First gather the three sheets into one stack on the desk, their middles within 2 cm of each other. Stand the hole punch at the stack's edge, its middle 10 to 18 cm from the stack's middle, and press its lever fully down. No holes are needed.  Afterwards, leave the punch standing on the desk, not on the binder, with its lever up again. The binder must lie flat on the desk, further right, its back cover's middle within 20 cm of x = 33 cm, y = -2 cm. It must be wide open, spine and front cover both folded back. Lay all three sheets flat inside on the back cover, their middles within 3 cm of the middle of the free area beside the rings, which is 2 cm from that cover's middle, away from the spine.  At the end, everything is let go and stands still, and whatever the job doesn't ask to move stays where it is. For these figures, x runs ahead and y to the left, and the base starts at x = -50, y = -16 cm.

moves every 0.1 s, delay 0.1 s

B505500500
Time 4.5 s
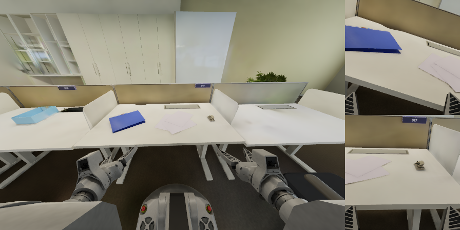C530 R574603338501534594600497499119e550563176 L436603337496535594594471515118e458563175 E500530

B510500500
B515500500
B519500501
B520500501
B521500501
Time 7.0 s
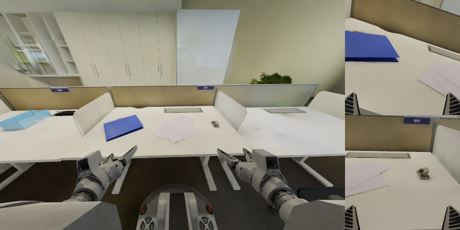C530 R577603339502534594600497499119e552563176 L439603338497535594595471514118e461563175 E500530

B521501501
B522501501
B522501501
B522501501
B522501501
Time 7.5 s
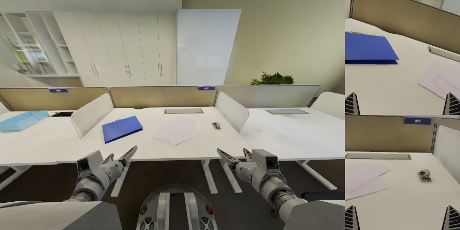C530 R575603337505534594600497496119e545562176 L437603341500535594595471511118e454563177 E500530

B521501501
B521501502
B521501502
B521501501
B521501501
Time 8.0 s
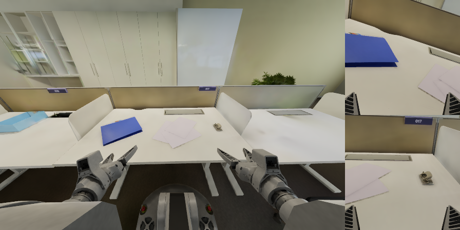C530 R573602336503534594600497498119e546562174 L435602338498535594595471513118e454562174 E500530

B521501501
B521501501
B522501502
B522502502
B522502501
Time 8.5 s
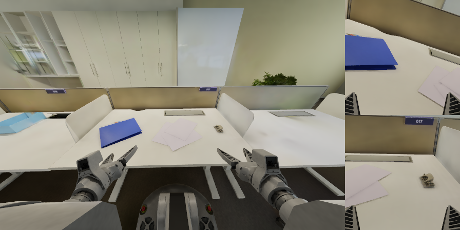C530 R576603338502534594600497499119e551563176 L438603339497535594595471514118e459563175 E500530

B522502501
B521501501
B521501501
B521501501
B521501502
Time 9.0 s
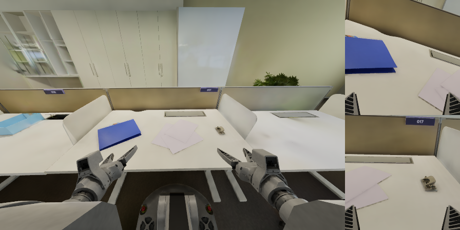C530 R576603338502534594600497499119e552563175 L438603337496535594594471515118e460564174 E500530

B521501502
B522501501
B522501501
B522501501
B522502501
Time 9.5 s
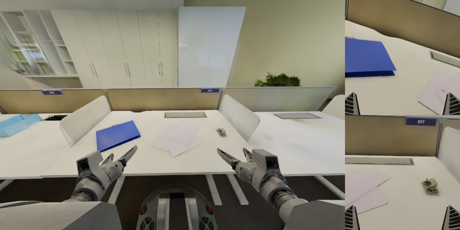C530 R571601339502534594600497499119e547561176 L433601339497535594594471514118e455561175 E500530

B521502502
B521502502
B521501501
B521501501
B521501501
